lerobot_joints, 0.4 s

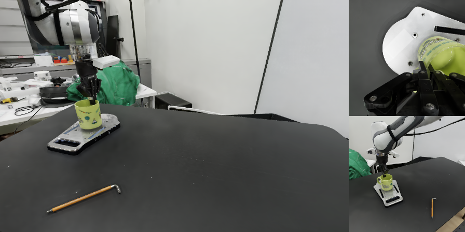R joints -11 49 37 -89 -33 127 -57, 661 220 114, 0 -1 -100, -100 -6 0, 6. Camera 72 -242 374, 88 18 -43, 21 -98 2
{"j1.pos": -11.3, "j2.pos": 49.0, "j3.pos": 37.0, "j4.pos": -89.3, "j5.pos": -33.4, "j6.pos": 127.0, "j7.pos": -56.6, "grip.pos": 7}

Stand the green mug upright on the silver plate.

{"j1.pos": -10.4, "j2.pos": 49.5, "j3.pos": 36.6, "j4.pos": -87.4, "j5.pos": -33.8, "j6.pos": 125.4, "j7.pos": -56.2, "grip.pos": 0}
